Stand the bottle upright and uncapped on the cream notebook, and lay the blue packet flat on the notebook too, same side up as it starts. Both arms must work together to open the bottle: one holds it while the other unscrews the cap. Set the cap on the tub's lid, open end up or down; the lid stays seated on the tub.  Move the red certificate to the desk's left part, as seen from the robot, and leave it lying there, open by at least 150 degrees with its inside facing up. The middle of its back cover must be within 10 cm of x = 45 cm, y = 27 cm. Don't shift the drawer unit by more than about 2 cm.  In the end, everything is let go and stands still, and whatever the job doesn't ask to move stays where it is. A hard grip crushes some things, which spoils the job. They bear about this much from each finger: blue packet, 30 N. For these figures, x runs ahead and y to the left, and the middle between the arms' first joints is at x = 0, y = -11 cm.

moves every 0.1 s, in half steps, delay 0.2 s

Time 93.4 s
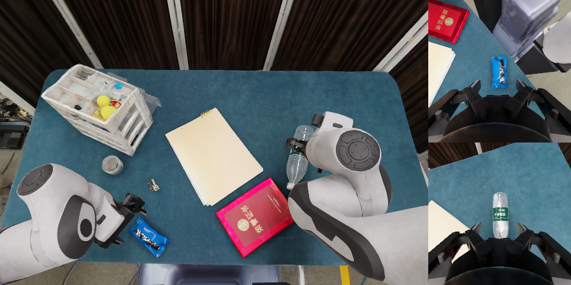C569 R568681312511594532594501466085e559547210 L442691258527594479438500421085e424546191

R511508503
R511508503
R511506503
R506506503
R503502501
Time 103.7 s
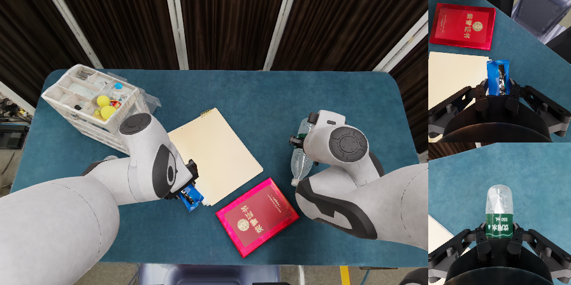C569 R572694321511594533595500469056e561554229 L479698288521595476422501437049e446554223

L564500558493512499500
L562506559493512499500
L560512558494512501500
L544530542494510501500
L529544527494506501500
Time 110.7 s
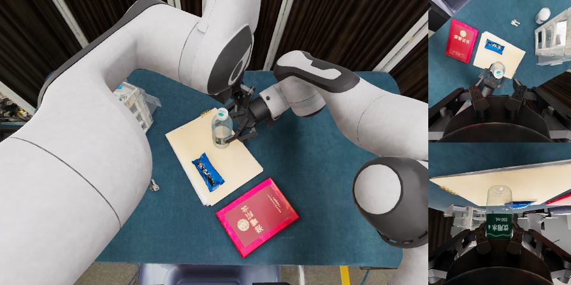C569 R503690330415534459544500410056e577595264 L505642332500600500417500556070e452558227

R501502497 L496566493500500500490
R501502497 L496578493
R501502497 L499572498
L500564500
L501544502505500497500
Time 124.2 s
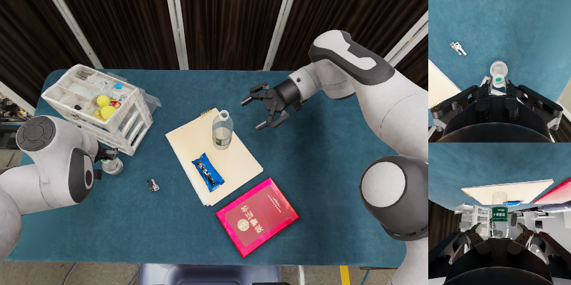C569 R525681340416534458544499410085e582600264 L415690310496598518400497496030e433551219

L494546506
L496532509
L497522511
L498514513e493510520
L496510514e493508516
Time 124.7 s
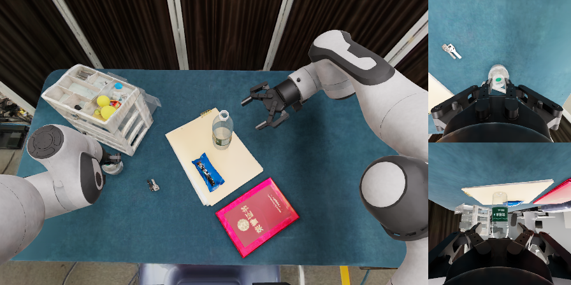C569 R525681340416534458544499410085e582600264 L415697309495598517400496496030e435553224

L496508514498498501522
L495506512498498501522
L498506513498498501522
L501506513498498501514
L500506512498498501505
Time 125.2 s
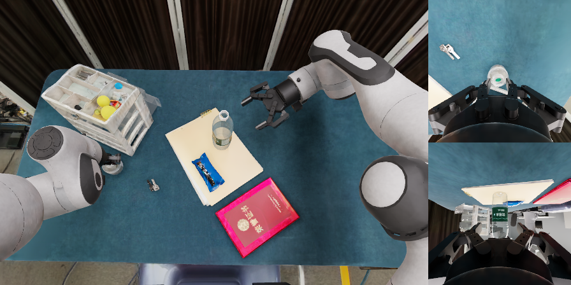C569 R525681340416534458544500410085e582600264 L414698309496598518400496497047e434554225

L499506507
L499506503
L500504500
hold
hold
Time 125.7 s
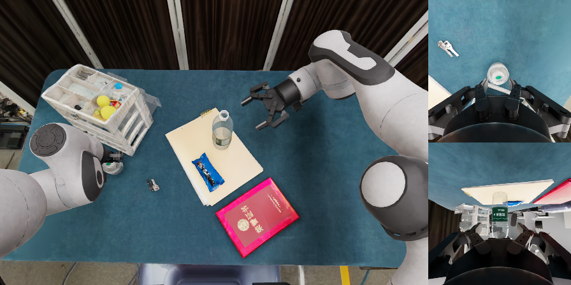C569 R525681340416534458544500410085e582600264 L414699311495598517400495496052e434554227

L501498497
L503498496
L503498496
L501496497
L501496497
L501496497
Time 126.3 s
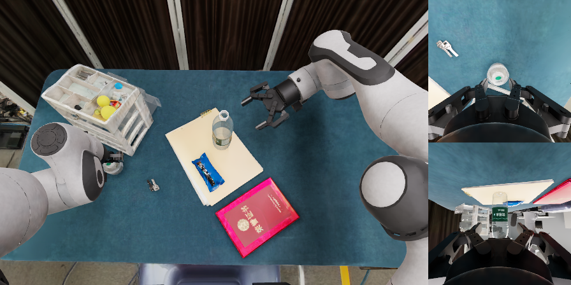C569 R525681340416534458544500410085e582600264 L414699311495598517400496496052e434554227

L503466494
L503438489
L505432488
L513420479501494497460
L524418469500490496460
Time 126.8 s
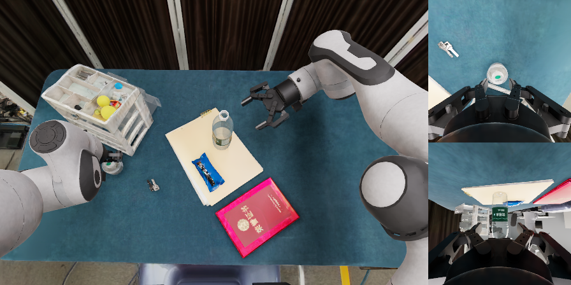C569 R525681340416534458544500410085e582600264 L413695311494599516400494496052e433553223

L547436453498478496460
L567454443495466496462
L582476434493456495472
L589490430493452495481
L592498431491448496491
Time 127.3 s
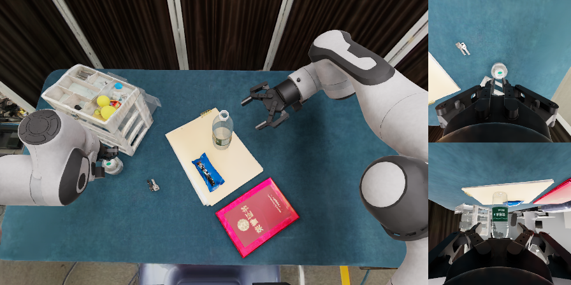C569 R525681340416534458544500410085e582600264 L419684306491599512402494482009e429548212

L593502433491448496500
R519504480507498487485 L593500433491446496500
R537506464512498477485 L591500434492446498500
R555508442518496467488 L589500435492446498499
R569502426520494462500 L589500435491446496499
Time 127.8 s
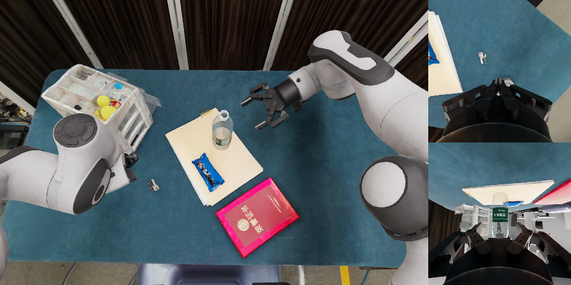C569 R525683340416536460543500410072e582596262 L434684296489599502414492450002e430547206

R577498416521492459500 L589502435491446496499
R579498411521492456500 L593502433490444494499
R575502408521492456500 L595506432490444494499
R572504407521494456500 L596508431489444492499
R567508406521494456500 L596510431489444492499
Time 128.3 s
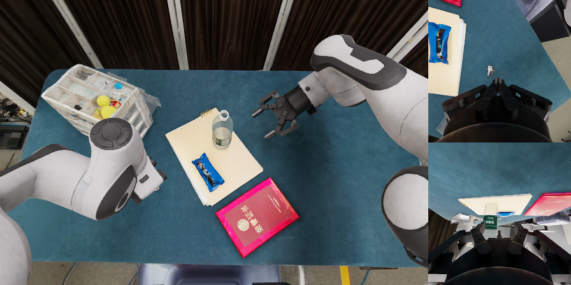C569 R536684331427558464545502411070e580581254 L448685287488599493435487425002e432547204

R567510406521492456500 L594512430487444493499
R564512405520492457500 L592514431488444495499
R560512405520492457500 L593518433488444495499
R556516407520492457500 L593522433488444495499
R553518409521492456500 L591526434488444495499
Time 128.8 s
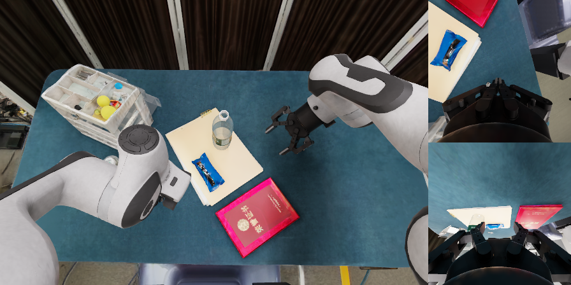C569 R547688318444578472548502412070e574565241 L463686277494598483465482408002e434547204

R548520409522492458500 L590532436486444496499
R545522409522492458500 L590534436486444496499
R543522408522492458500 L591536438487444498499
R541524409521492456500 L590538439487444498499
R538524412521492456500 L591538441489442497499
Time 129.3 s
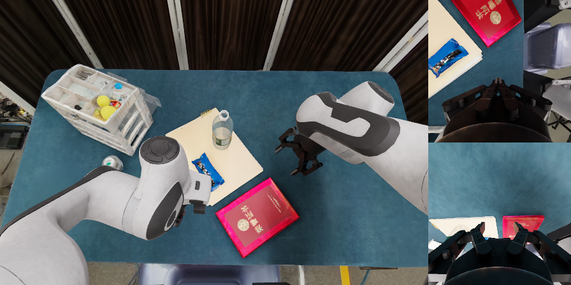C569 R555694303465592482550502413070e567555229 L478689266502597475497475403002e438547204

R537522413520494457500 L589538446492442498499
R525510438515496469500 L565532464496458497499
R523508446514498472500 L558532468496462497499
R521506456513500474500 L553530471496464497499
R522508461513500474500 L553530471496464497499
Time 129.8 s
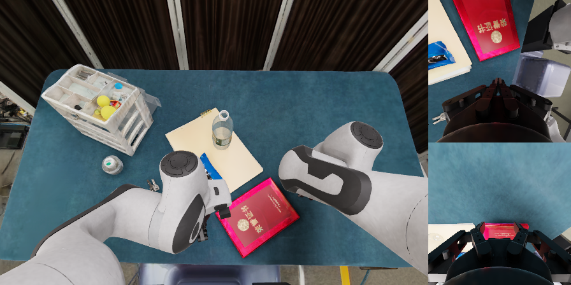C569 R561700289486599492555501416070e561550220 L492693257510595469526468409002e443548206

R513504470510500481500 L540526478499472498499
R505498484507502487500 L535526481502476499499
R501492497502502492500 L532524484502478499499
R499490507502502495500 L531522485502478499499
R500490509 L528522485502480499499
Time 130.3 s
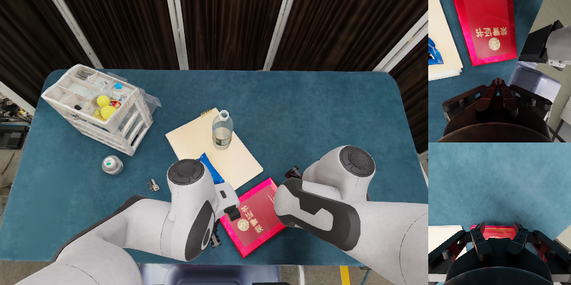C569 R563702283495600497555500417070e559549216 L499695252515594468540465415002e445549207

R500492509 L525520486502482499499
R499492507 L523520487504484498499
R498494505 L522520490504484498499
R498498505 L521520488504484498499
R499500503 L516520491504488500499
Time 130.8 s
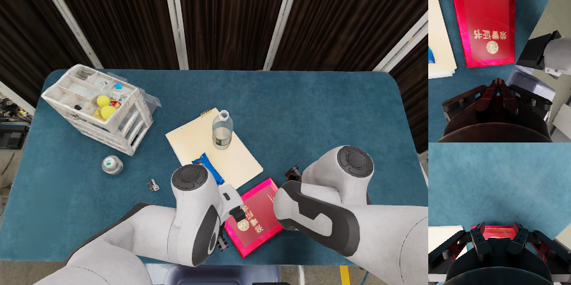C569 R563701284497600498555500416070e559549215 L503696250518593468547463420002e447549208

L511518494504492500499
L507516496504494500499
L505516497504494500499
L506514499504494500499
L506514499504494498499
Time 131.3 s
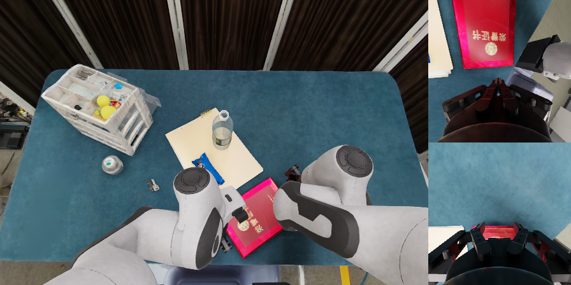C569 R563701284498600498555500416070e558549215 L504697249518593468550463422002e448549208

L504514498
L499510498
L497506499
hold
L497498504
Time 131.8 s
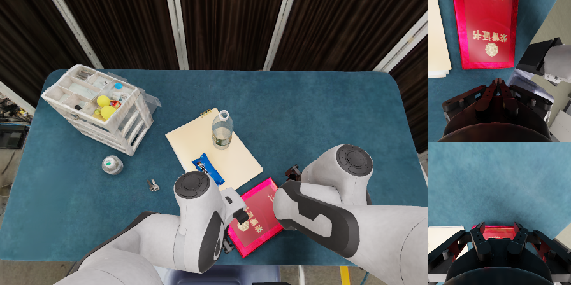C569 R563701284497600498555500416070e559549215 L505699249519593470553464423002e449550208

L499496503
L499496503
hold
hold
hold
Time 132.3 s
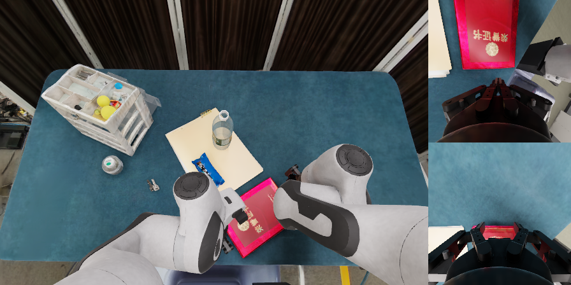C569 R563701284497600498555500416070e559549215 L505699249519593470552464422002e449550208

hold
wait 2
R501516497 L501514502500502500499
R500534496500502500500 L502532504
R500546496 L503546505
R499554498 L501556506
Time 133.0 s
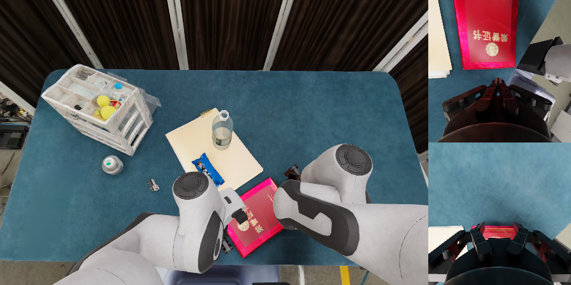C569 R563702284497600497555499417070e559549217 L505699249520593470551464422002e450550209

R498548501 L501556506
R497540506 L506548506
R496528509 L508538507
R494518510504504500500 L510530506
R496510509504504500500 L510524506
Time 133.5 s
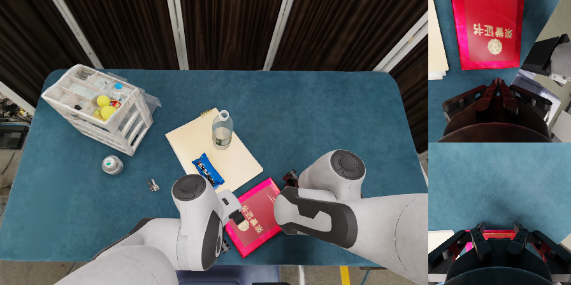C569 R564710282497600496555498416070e563552223 L504705249520593469551464422002e454552213

R495506507504504500500 L509518504
R497502506 L509516504
R497502506 L509514504
R490502503 L516514507
R484502500 L520514512
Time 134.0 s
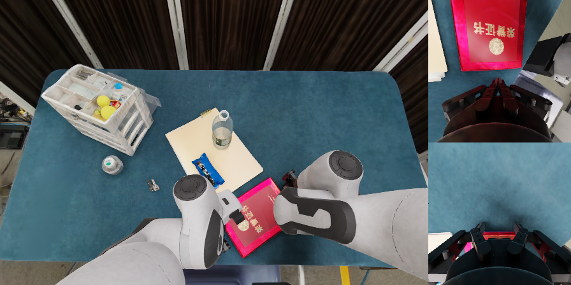C569 R564711282497600496554498416070e563553226 L504707249520593469551464422002e455553214

R480502493 L524512514
R478500489 L524512514
R482500487 L521510513
R482500485 L520510512
R481498483 L521510509
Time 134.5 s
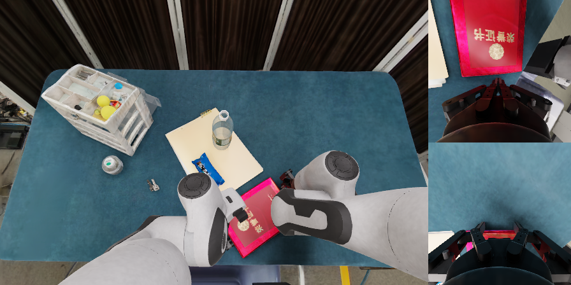C569 R561711283497600496554499416070e563553226 L507707251520593470550464421002e457554215

R481498483 L520508507
R484496484 L517508506
R484496484 L516506507
R484496484 L516506507
R484496484 L516506507
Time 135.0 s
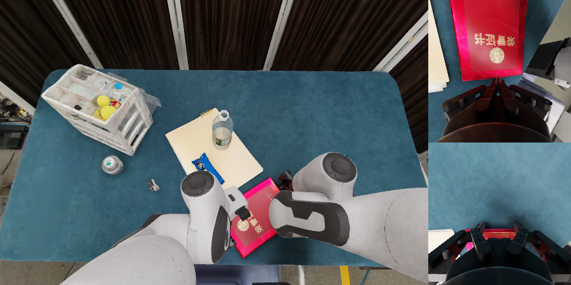C569 R560712282497600497554499416070e562553226 L508708252520593470550464421002e458555216

R484496484 L516506507
R484498484 L516506507
R484498484 L516506507
R484498484 L516504507
R484498484 L516504507
R484498484 L516504507
